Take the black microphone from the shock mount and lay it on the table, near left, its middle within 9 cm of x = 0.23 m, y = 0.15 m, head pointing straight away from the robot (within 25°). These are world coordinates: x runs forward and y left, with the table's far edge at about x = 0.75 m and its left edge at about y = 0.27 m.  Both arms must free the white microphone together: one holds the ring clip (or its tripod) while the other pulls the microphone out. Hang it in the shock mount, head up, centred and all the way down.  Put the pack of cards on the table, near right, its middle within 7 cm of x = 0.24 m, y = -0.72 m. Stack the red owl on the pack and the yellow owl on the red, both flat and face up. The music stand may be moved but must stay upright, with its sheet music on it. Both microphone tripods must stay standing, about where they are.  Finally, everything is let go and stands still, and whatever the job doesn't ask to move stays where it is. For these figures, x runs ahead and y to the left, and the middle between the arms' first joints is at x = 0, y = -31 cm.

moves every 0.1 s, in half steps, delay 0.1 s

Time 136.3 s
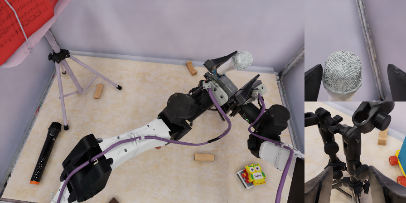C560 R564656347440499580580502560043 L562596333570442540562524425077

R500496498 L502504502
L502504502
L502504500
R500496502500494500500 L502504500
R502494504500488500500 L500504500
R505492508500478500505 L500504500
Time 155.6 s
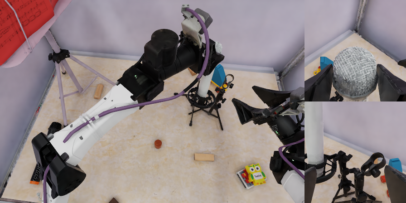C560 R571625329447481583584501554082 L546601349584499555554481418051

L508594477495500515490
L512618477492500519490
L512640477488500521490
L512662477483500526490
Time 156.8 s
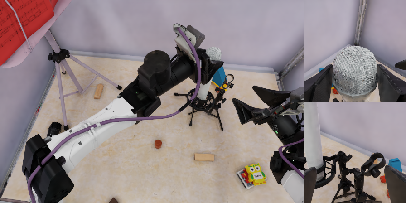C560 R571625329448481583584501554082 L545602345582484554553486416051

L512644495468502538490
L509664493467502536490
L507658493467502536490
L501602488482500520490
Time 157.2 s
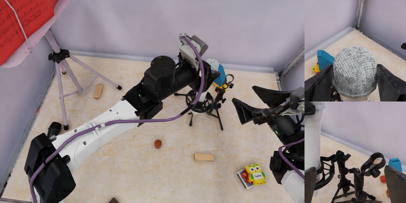C560 R571625329448481583584501554082 L547620344584500554553484417051

L491518493
L487524495
L487528495
L489530493
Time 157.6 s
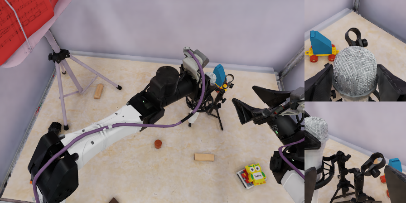C560 R571625329448481583584501554082 L548628342585505553553484417051

L487524495496496502490
L487522495496496504490
L487522495494496505490
L490516497494496505490
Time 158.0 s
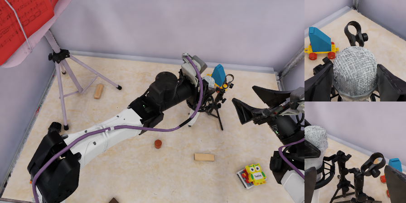C560 R571625329448481583584501554082 L547632341585505553553484417051

L490516497494496503490
L489516495494496503490
L489516495494496503490
L490510497496496502490
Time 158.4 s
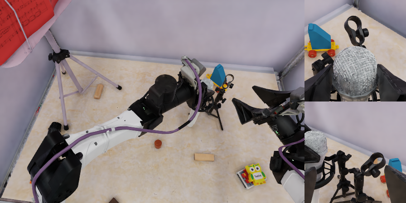C560 R571625329448481583584501554082 L547634341585505553553484417051

L490508499494496505490
L490508501494496505490
L490508501494496505490
L490508501494496505490
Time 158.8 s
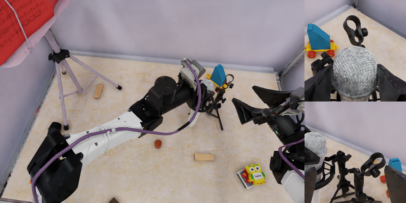C560 R571625329448481583584501554082 L547634340585504553553484416051

L490508501494496505490
L490506501494496505490
L490506501494496505490
L490506503494496505490
L492504505496496502490
L493502507
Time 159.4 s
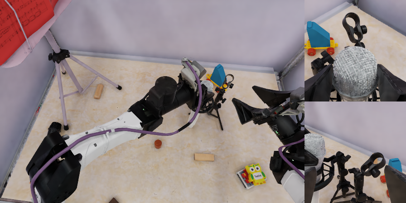C560 R571625329448481583584501554082 L547635340585506553553485416051

L493500507
L495500507
L497500506
hold
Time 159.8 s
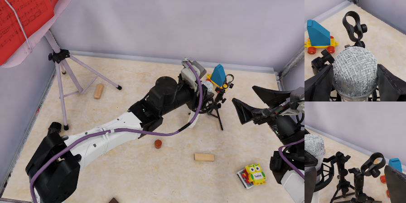C560 R571625329448481583584501554082 L547635339585507553553485417051

hold
L500500500498500498525
L500500500498500500525
L500500500500500500523
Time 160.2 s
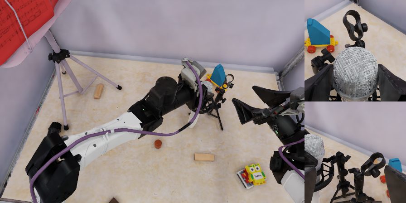C560 R571625329448481583584501554082 L546638339584511554555483418062

L510460501511504489500
L514444501516506484500
L514444501516506484500
L514446503515506486500
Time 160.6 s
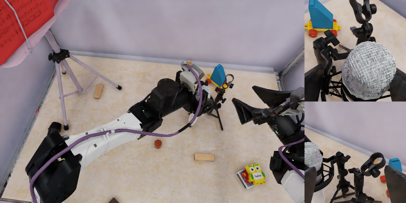C560 R571625329448481583584501554082 L545642339582516555557482420075

L504438500515506486500
L495434494513506489500
L474432483511504489500
L453428471511504491500
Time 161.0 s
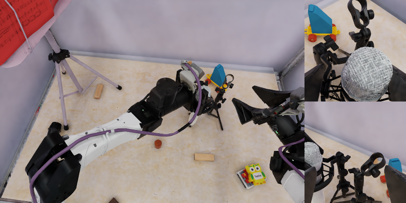C560 R571625329448481583584501554082 L545641340583514554556482419075

L455430468511502491500
L450428467511502491500
L455436468511502491500
L454458467508504495500
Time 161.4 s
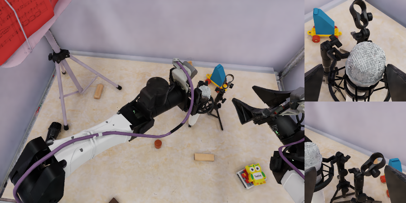C560 R571625329448481583584501554082 L539635337583511555556482419075

L461466468506504495500
L467462471508504495500
L475464476508504495500
L478468478508502495500
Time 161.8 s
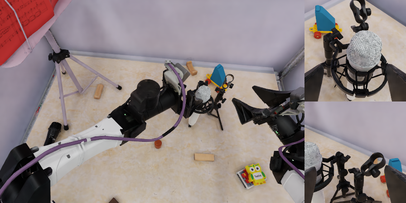C560 R571625329448481583584501554082 L534633334583511555556482419075

L480468478508502495500
L476472478506502495500
L476466478508502495500
L476464480508502495500
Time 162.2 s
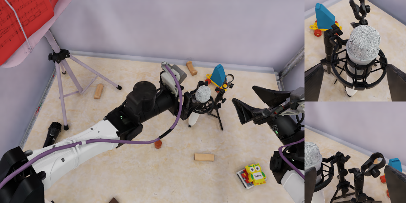C560 R571625329448481583584501554082 L532633332583511555556482419075

L480466482508504495500
L486472483506504495500
L490478485506504497500
L493480487506502497500
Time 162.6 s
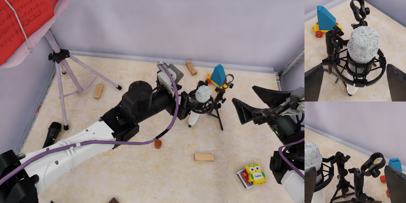C560 R571625329448481583584501554082 L530631332583510555556482419075

L493482487506502497500
L491480487506502497500
L491480491506502497500
L495480494506502497500
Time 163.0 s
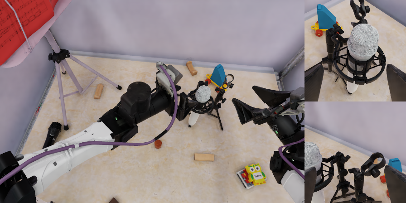C560 R571625329448481583584501554082 L529630331583510555555482419075

L500488498
hold
L502504500
L500506502
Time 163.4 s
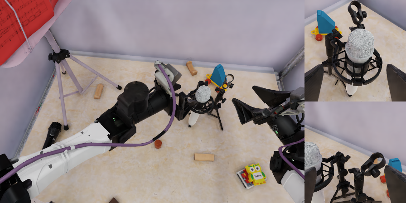C560 R571625329448481583584501554082 L529628330584507554554483418075

L500506502
L500506502
L502506500
L502506500
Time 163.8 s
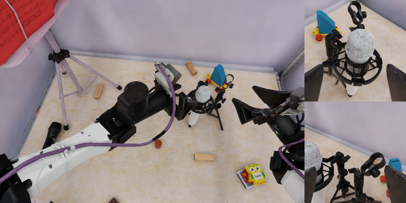C560 R571625329448481583584501554082 L529628330584507554554483418075

L500506502
L500504502
L500504502
hold
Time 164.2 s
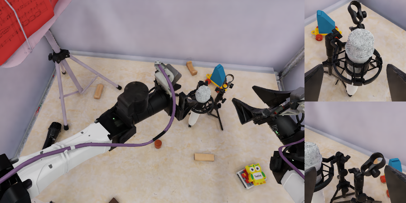C560 R571625329448481583584501554082 L529628330584507554554483418075

hold
hold
hold
hold
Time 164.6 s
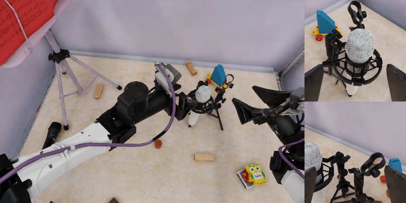C560 R571625329448481583584501554082 L529628330584507554554483418075

done
